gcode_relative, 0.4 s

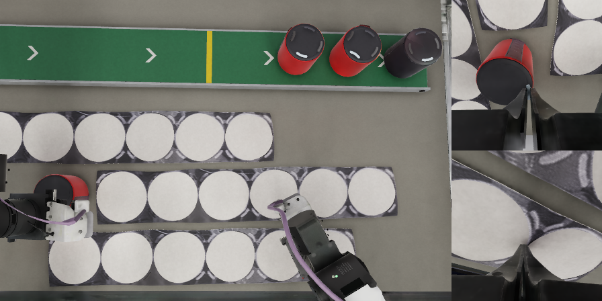R 166 -215 16, 14 5 -99, 45 -89 2, 0. L 257 292 132, 0 -33 -94, -100 -1 0, 5. Camera 303 -12 878, 10 -3 -99, 1 -100 3

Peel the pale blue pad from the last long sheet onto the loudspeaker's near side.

T1 G91 G1 X0.0 Y0.0 Z0.4
T2 G91 G1 X-0.2 Y0.0 Z-0.4 A0.0 B0.0 C0.0 S0.0
